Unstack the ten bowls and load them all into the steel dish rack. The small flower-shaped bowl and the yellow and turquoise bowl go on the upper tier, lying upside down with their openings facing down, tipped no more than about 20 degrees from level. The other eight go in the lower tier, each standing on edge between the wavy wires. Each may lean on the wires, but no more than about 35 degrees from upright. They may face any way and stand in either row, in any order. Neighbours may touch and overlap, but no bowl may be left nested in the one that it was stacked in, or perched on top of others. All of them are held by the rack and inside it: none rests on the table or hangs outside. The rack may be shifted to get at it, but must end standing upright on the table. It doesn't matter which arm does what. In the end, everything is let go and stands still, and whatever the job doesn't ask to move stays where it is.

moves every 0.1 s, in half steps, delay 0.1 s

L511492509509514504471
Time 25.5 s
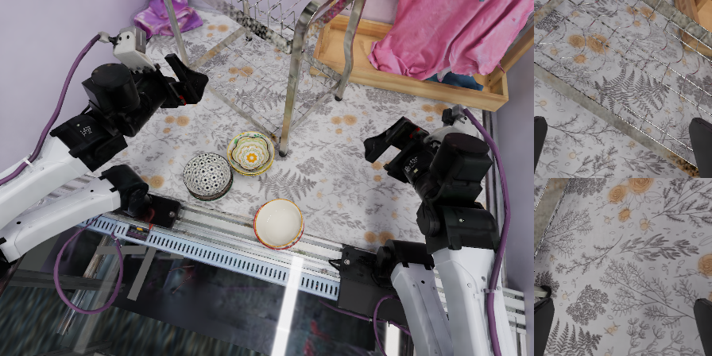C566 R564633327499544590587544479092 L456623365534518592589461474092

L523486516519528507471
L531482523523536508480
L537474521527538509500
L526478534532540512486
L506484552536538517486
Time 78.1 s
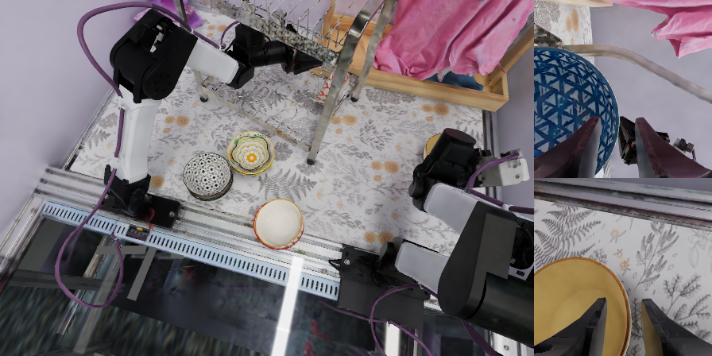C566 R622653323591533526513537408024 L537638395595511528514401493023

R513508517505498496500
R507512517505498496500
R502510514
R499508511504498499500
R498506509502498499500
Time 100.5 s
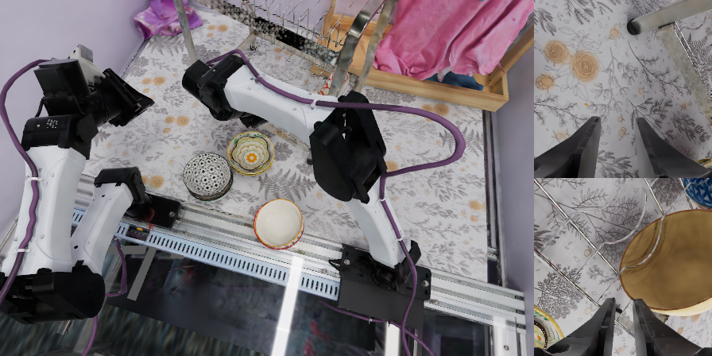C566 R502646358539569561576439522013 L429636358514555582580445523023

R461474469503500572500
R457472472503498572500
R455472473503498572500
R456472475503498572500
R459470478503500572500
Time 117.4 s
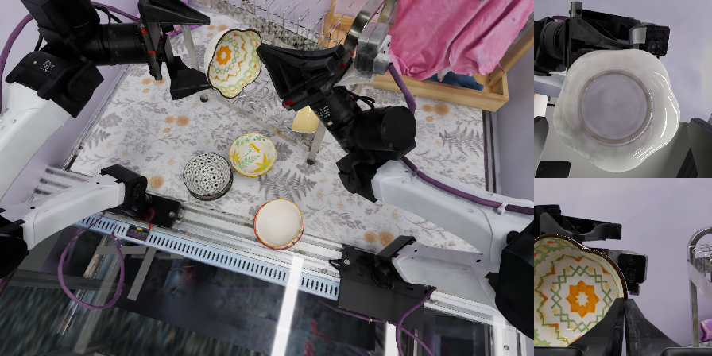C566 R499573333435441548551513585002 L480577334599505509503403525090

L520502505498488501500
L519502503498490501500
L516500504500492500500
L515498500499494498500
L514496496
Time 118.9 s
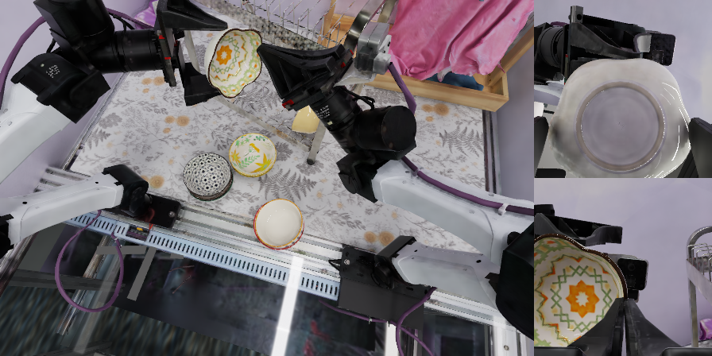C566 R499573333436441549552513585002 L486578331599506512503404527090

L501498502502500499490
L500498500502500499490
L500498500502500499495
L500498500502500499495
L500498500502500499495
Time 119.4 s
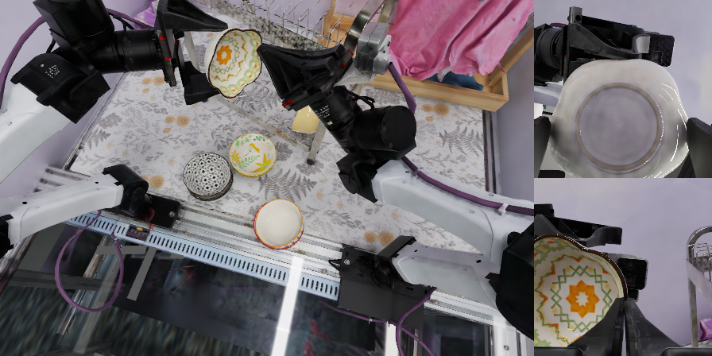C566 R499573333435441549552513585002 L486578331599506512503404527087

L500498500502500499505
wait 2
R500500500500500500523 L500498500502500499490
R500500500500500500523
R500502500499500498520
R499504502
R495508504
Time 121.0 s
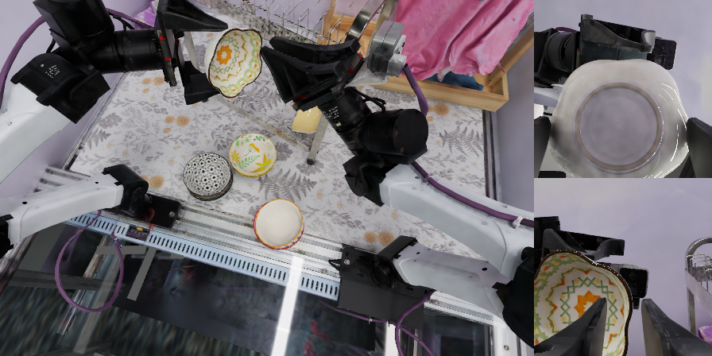C566 R504570330437438547552512585024 L486578331599506512503404527087

R568562459490498494500
R550560470490496494500
R522554483488494493500 L502498514513496509490
R501546498488494493500 L502498531526490518490
R492548508485494492500 L504476546538486525490
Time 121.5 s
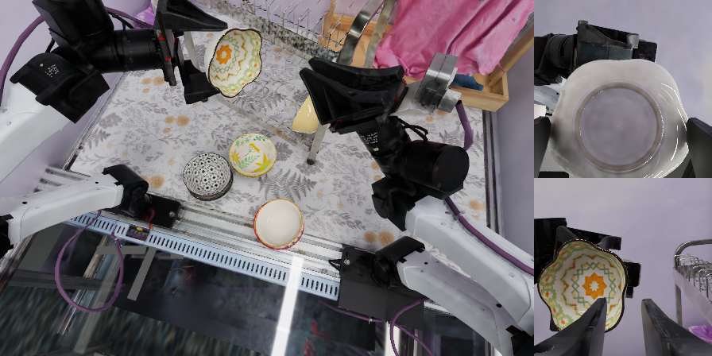C566 R516572322439436547553510584024 L486577331599506512503403523087

R492548510486496494500 L508468560543482528490
R494544510486496494500 L506464567543480530490
R494544510488496493500 L503466565543480530490
R496536509488498495500 L501470566543480530490
R498522507493498496500 L499468565543480530490
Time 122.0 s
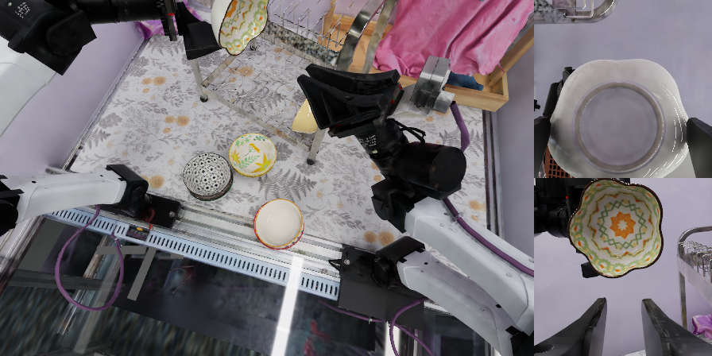C566 R515575322437439548552512584024 L489565341597512523514401495087

R497512505 L501474566543480530490
R499504502 L503480572541480530490
L504492576542480532490
L505494579540482533490
L506500581542482534490
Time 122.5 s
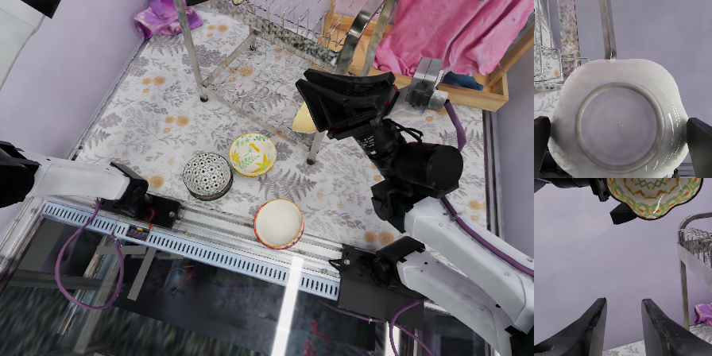C566 R515578323435442549551514585024 L492555353592515536528410467087

L506500583542482534490
L504506584542480534490
L504506584542480534490
L504508584542480534490
L505508586543482536490
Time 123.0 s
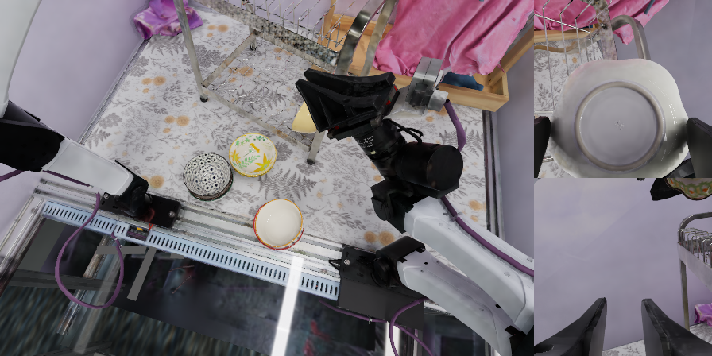C566 R515578323435442549551514585024 L495552369585518549545428448087

L506514583541482536490
L508520583540484539490
L505528579538484539490
L505530579538484541490
L502538574536484542490
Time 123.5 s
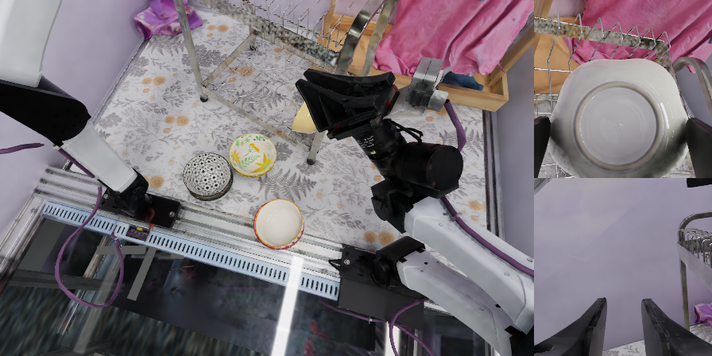C566 R515578323435442549551514585024 L498553385577520561562454437087

L501544570537484544490
L498554563531486545490
L498560561529486546490
L502564551519490540490
L501566543511492534490
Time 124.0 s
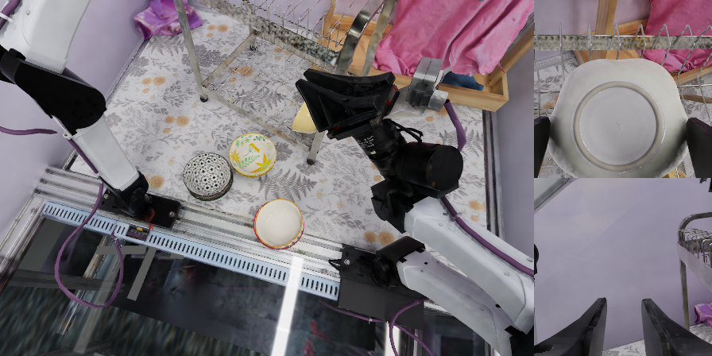C566 R515578323435442549551514585024 L500562396567527569574483435087

L501564533505494528490
L501560527502496522490
L504554522498496517490
L505546519497498513490
L506540515497498511490
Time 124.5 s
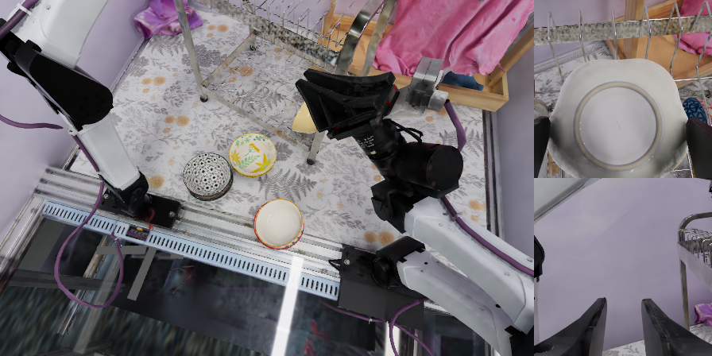C566 R515578323435442549551514585024 L500570401561533572577496436087

L506538513496498509490
L505536511496498507490
L505536509494498508490
L505536509494498508490
L505534509494498508490
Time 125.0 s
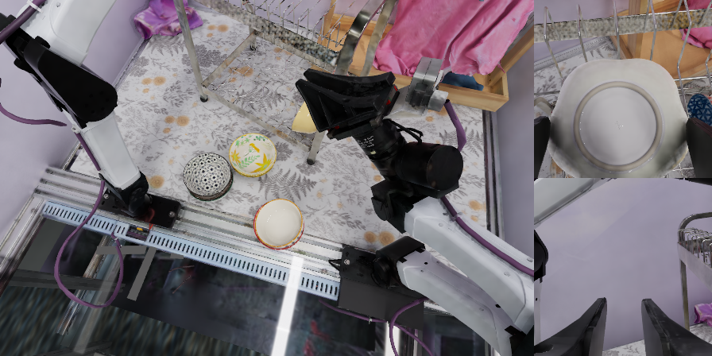C566 R515578323435442549551514585024 L501573403560536571577499436087

L502528506495496505490
L499520502497496505490
L496512499
L496512499
L496512499
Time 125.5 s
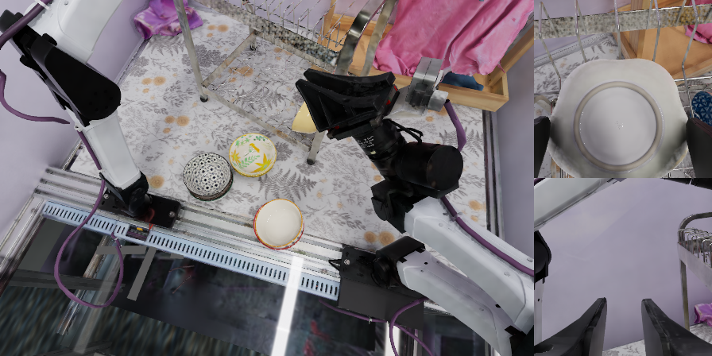C566 R515578323435442549551514585024 L502576404559537571577499436087

L496512499
L498512499
L497510497
L497504497
hold
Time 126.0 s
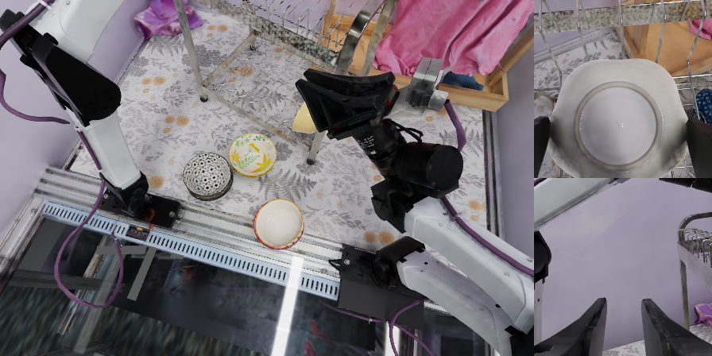C566 R515578323435442549551514585024 L502577404558539572578500437087

L499496496
L499494496
L497494497
L497494497
L497494497
L497494497
L497494497
L498494499
L497508497494500502490
L496522495489500507490
L499528496488500508490
L502528499488500508490
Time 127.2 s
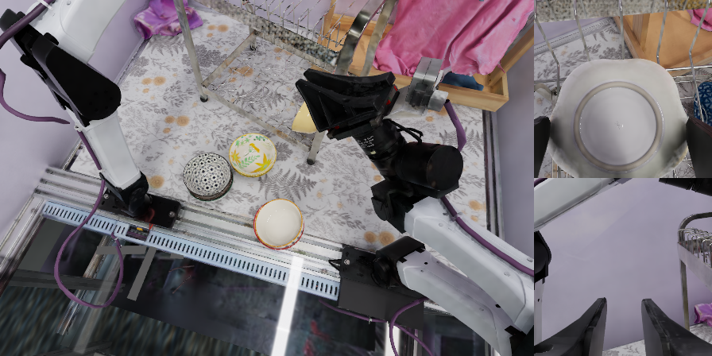C566 R515578323435442549551514585024 L501580403557543570578500437087

L508522506491500505490
L514522513491500505490
L514524515493500504490
L514524515493500504490
L511520511
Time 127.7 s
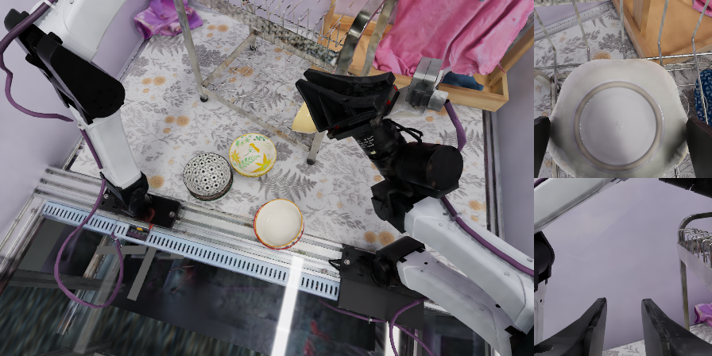C566 R515578323435442549551514585024 L501581402555547569578500437087

L511514511
L512510513498500501514
L512512513498500499505
L511512511
L508514508
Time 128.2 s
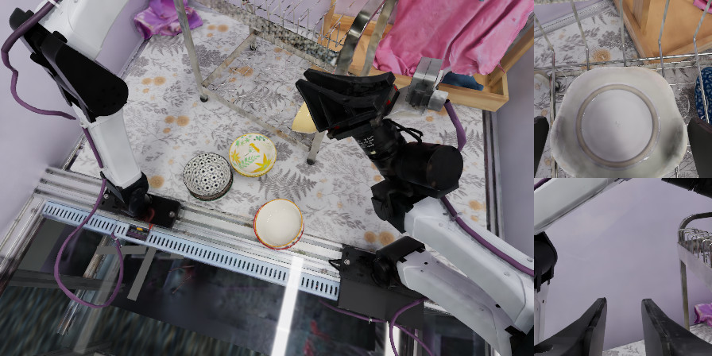C566 R515578323435442549551514585024 L501582403555548568578500437090

L506512507
L503508503
L503484503507500494500
L503462503513500488500
L489450489515500486500
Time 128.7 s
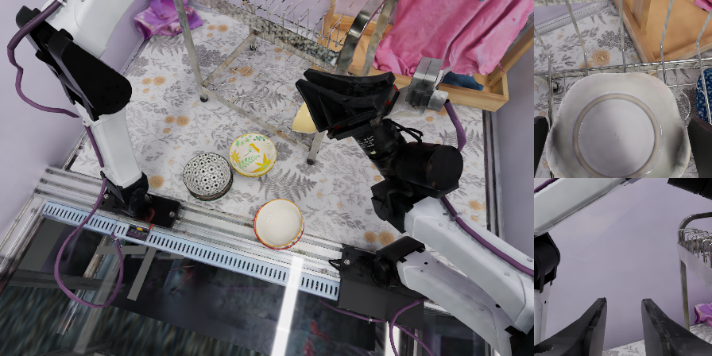C566 R515578323435442549551514585024 L503583404555548569578500437090

L471448469513500488500
L468458465510500491500
L471458471508500492500
L483468482507500494500
L489490491
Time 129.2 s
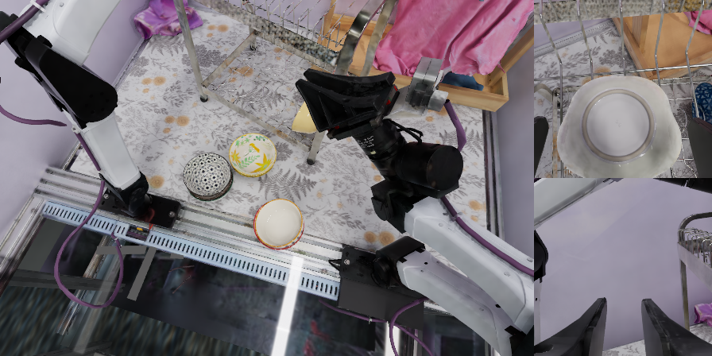C566 R515578323435442549551514585024 L501576402558539572578500437090

L492504492
L490504492
L492504492
L494500491
L494492491
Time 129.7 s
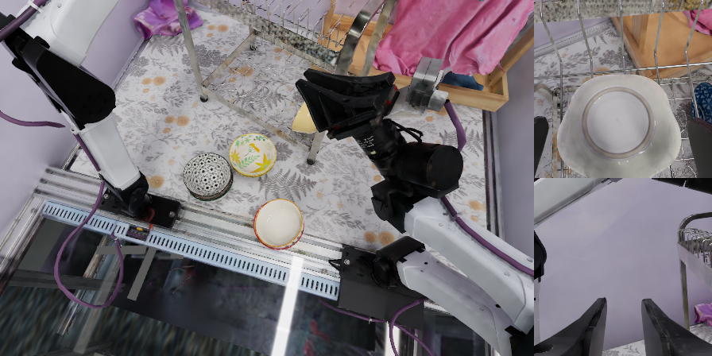C566 R515578323435442549551514585024 L500577402558540571578500437090

L494492493
L497494497
hold
L502506501
L503508503
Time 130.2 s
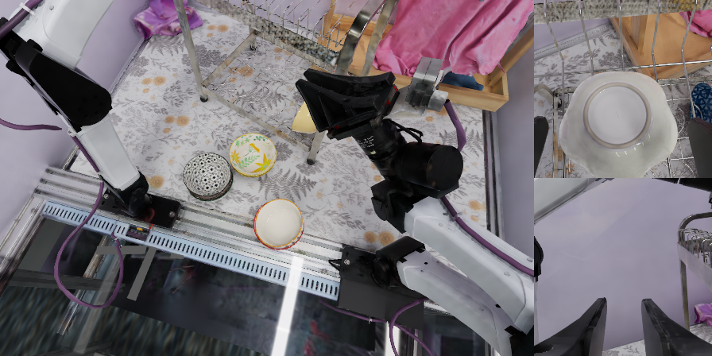C566 R515578323435442549551514585024 L499575400558538572578499437090

L501508504
L501508504
L503508503
L502506501
L502506501
L501508504
L496494495502498499491
L492480488503498497491
L482466465506494498477
L471452446506490498483
L459446420507488502468
L453442405507486502479
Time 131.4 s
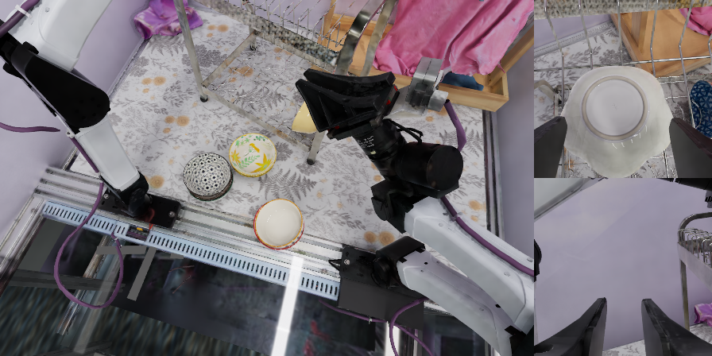C566 R515578323435442549551514585024 L499573397557538572578500438063

L449454412505486505486
L450470416504484505480
L451488420500484508481
L456498423499484511486
L457502418498484509495
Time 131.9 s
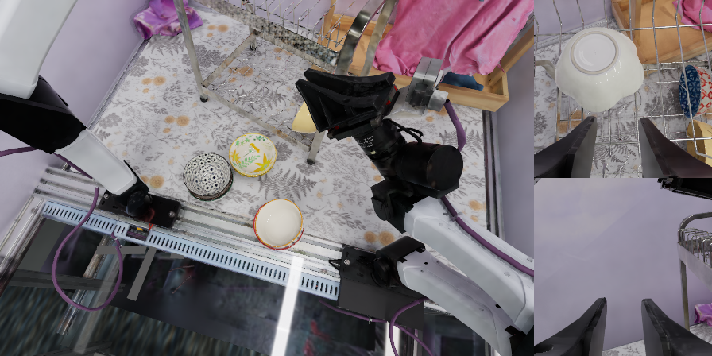C566 R515578323435442549551514585024 L493564380554536576581503441028

L452504416500484508500
L451510418500484508500
L452518422500484506500
L455528425500482506500
L461536432498484507500
